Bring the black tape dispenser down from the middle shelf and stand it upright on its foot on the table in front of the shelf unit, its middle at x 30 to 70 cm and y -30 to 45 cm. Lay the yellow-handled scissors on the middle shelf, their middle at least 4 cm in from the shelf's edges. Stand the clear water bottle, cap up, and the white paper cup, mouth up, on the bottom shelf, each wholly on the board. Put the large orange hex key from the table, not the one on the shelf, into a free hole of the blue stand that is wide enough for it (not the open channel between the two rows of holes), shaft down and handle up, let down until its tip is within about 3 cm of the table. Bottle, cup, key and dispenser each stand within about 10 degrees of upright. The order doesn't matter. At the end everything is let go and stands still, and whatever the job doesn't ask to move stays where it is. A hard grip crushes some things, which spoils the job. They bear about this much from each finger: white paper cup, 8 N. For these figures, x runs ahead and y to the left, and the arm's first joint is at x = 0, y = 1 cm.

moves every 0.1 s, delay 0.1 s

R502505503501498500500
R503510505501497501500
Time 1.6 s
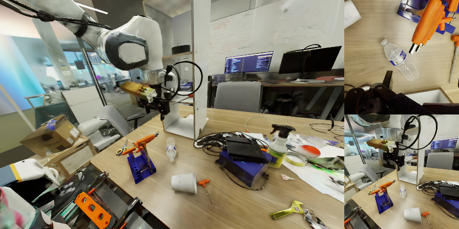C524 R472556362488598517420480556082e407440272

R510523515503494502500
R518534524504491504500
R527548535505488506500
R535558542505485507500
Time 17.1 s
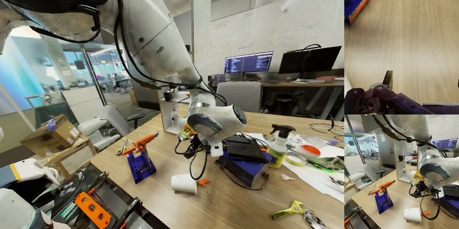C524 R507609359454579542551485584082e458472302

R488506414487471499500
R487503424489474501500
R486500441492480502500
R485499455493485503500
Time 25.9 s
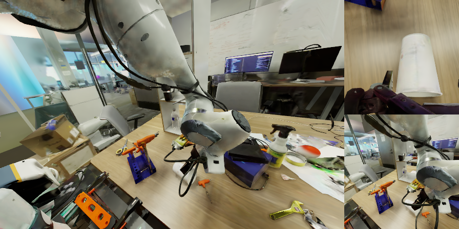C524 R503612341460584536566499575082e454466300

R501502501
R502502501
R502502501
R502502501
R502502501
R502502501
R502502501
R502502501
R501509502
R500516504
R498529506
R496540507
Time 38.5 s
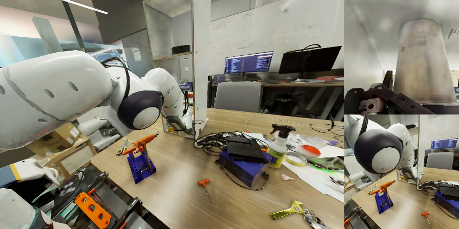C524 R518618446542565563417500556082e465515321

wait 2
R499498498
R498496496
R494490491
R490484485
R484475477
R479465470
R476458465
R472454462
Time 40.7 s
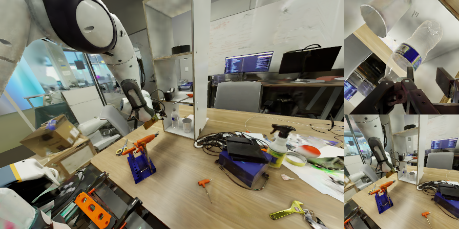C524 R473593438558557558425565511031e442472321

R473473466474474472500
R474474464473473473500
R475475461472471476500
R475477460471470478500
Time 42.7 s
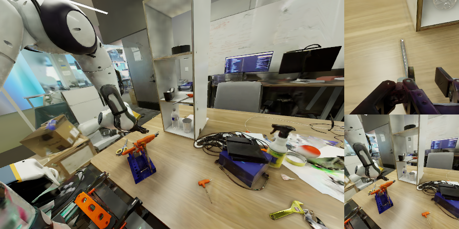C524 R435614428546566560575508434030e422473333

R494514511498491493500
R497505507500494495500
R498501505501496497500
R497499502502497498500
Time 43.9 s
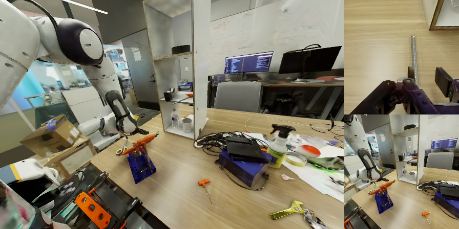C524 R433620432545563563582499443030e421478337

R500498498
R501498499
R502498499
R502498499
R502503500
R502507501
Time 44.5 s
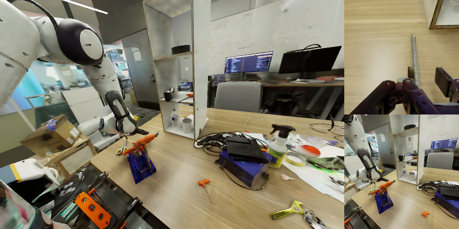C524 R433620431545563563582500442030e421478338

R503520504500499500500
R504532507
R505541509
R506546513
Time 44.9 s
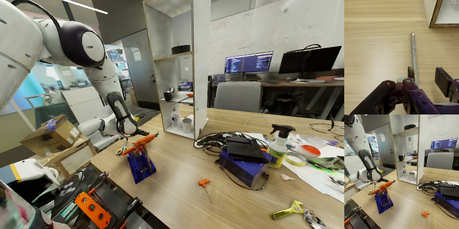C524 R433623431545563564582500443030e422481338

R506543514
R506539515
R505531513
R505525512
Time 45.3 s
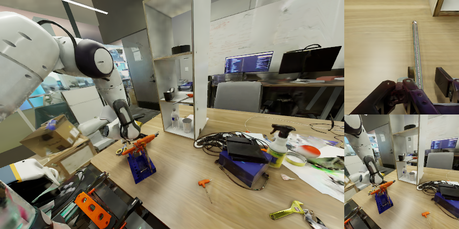C524 R434633432544563563582500443030e424488342

R504518510
R504513508
R504510507
R504508506
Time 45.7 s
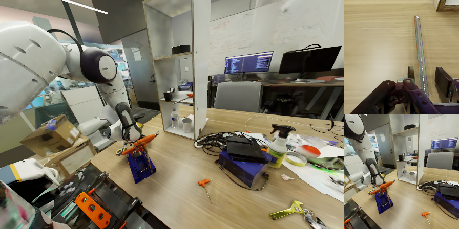C524 R435636434544563563582500443030e424492344

R504508505500499500470
R503508505500499500470
R503508504499499500472
R501507503499499501482
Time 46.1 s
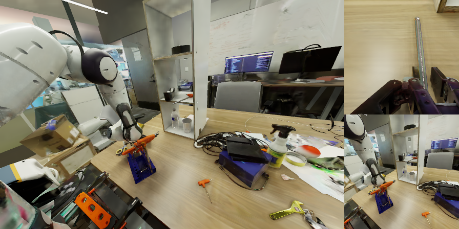C524 R435637435544563564582500443014e425493344

R499505501499499501490
R498505499499499501490
R498505498499499501490
R498505498
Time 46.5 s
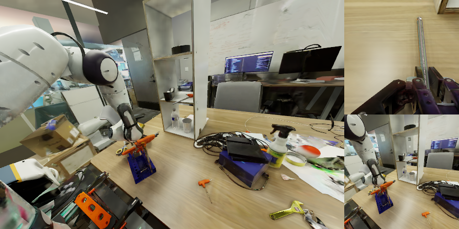C524 R436637436544562564582500443011e425494344

R498505498
R498505498
R498505497
R498505497
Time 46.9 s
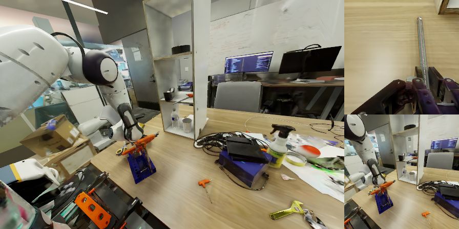C524 R436637436544562565583500444011e424494344

R498505497
R498505497
R498505497
R498505497
R498505497
R497500497
R497495497
R493482495499498498490
R490468494499497496490
R481447490500492490490
R475426487500489485490
R469407483502485479490
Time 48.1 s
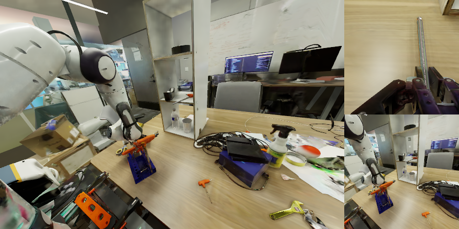C524 R433634436542562566585498447011e422491344

R467394479504483474490
R468390470503481471490
R470390462502480470490
R482396450497478471490
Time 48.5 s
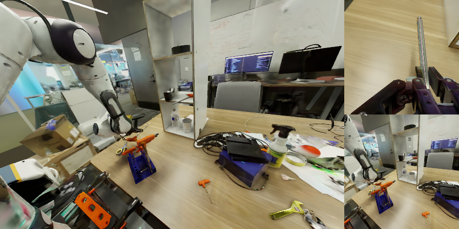C524 R421614434540554574591481464011e413475337

R493400441494476471490
R513413429487476474490
R527424419480476477490
R537434412476478479490
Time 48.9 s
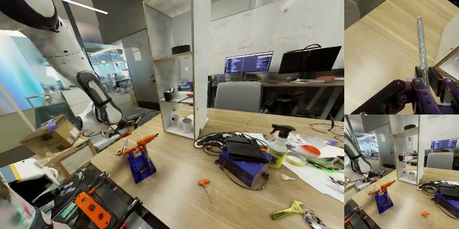C524 R416593422533553578590458490011e407457320

R541440409476479481490
R536443408478480482490
R529445408481481482490
R520445409484482482490
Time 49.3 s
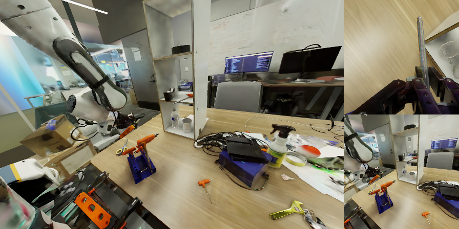C524 R427581399526569567582447522011e407445298

R514445410487482482490
R510448409488482480490
R507451408488482478490e426506395
R504463412485480474490e406515418
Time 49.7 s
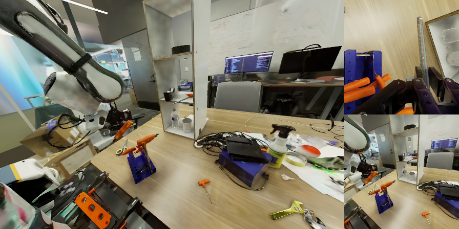C524 R432569375523578558569445547011e401441276

R503475417482479471490
R502492428479479469490
R504504437476479468490
R506514447475480469490e407537502
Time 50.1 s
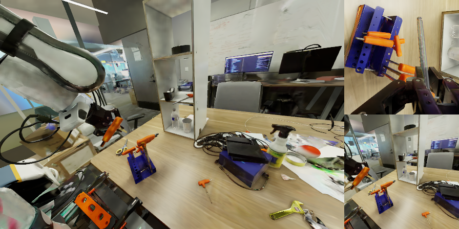C524 R430564354527583548545445570011e381443261

R509518454476481470490e416538511
R513522459477483471490
R516524461477484472490
R519525467479486475490
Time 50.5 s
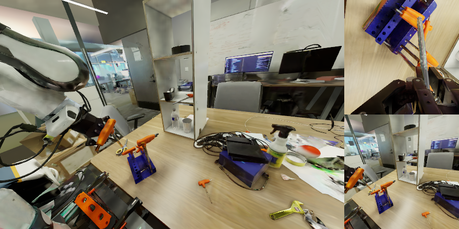C524 R428570344538585535517456588011e362450265

R523526472481488477490
R531526481486492482490
R538527490491495486490
R539526497495498490490
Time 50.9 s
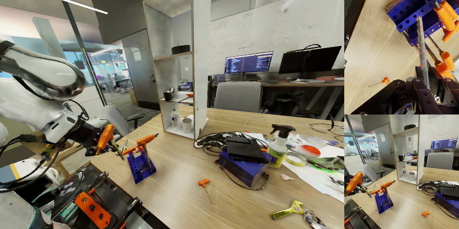C524 R430577338548584526500470595011e353456272

R534526500497499493490
R525524500497499495490
R518521500498498496490
R513516499498498496490
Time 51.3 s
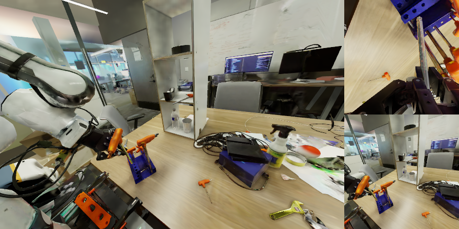C524 R437583338551582525499472596011e355455282

R511513498498498496490
R511510497498498495490
R512509496499498495490
R513508495499499495490
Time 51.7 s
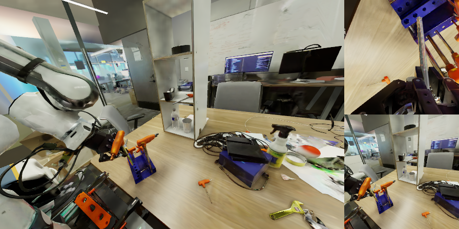C524 R437586339550583525498472596011e358454285

R513508494498499495490
R513507493498499495490
R513506494498499494490
R513505494498499494490
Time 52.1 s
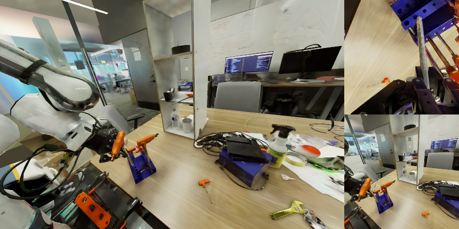C524 R437587339550583525499472596011e359453286

R513504494498499494490e495505506
R514503494499499494490e495504505
R515502492499499494490
R513500490498500495490
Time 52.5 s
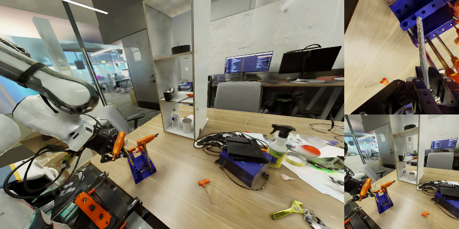C524 R437588340551582525497472596011e359454287

R508500493499500497490
R503499497
hold
R498500501
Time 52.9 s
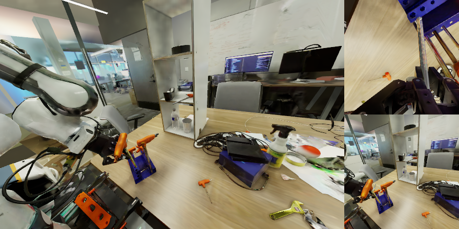C524 R441588338554581524497474596011e358454288

R497500502
R497500502
R497500502
R498500501
R498500501
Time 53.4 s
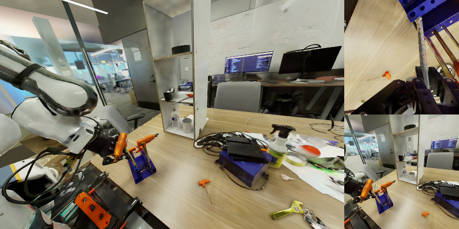C524 R440588338554581524496474596011e358455288

hold
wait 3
R500501498
R501502496501500501490
R501504494502500501490
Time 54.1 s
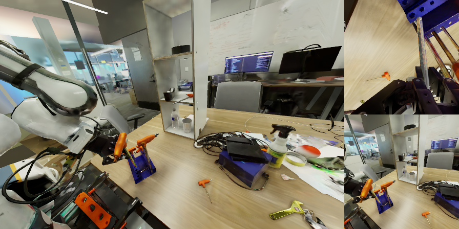C524 R440588338554581524496474596011e358454288

R501505493
R500504494
R499503496
R499503498
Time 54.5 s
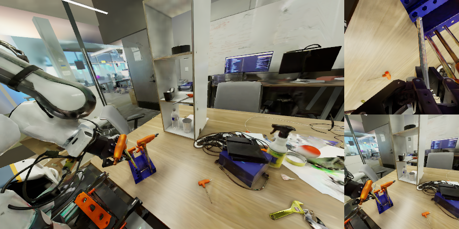C524 R441589336554580525496473596011e358454287

R500503499
R500504500
R500505499
R501505499
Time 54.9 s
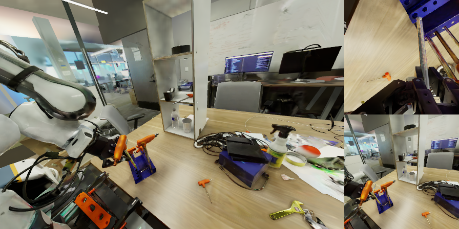C524 R441590336554580526496472596011e359453287

R501505499
R502506499
R502506499
R502506498
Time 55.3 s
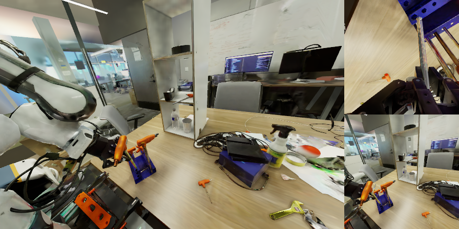C524 R440590337554580527496471596011e361452287

R502506497
R502505496
R502505495
R502504495
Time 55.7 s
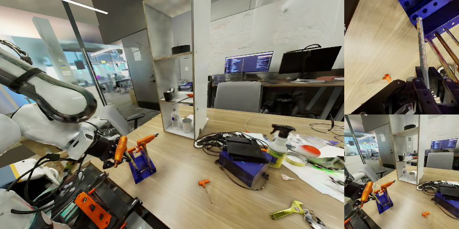C524 R441591336554580527496471596011e362452288

R503504495
R503503495
R503503496
R502503497
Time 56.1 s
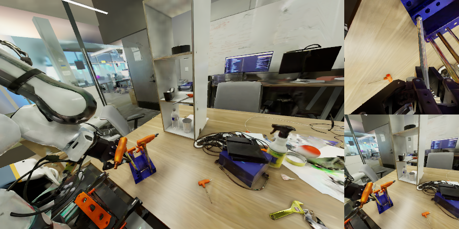C524 R441591335554580526496471596011e362452288

R502502498
R502502498
R502502498
R502502498
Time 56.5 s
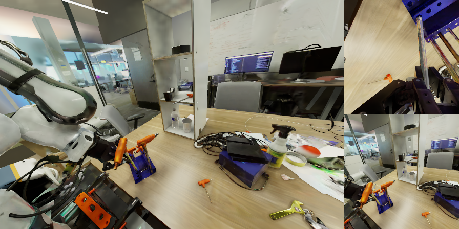C524 R441592335554580526496471596011e362452288

R502502498
R501501499
hold
hold
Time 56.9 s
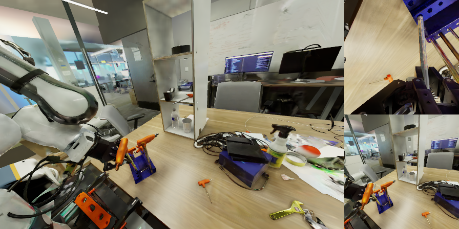C524 R442592335553580526496472596011e364451289

hold
hold
hold
R498499501498500499490
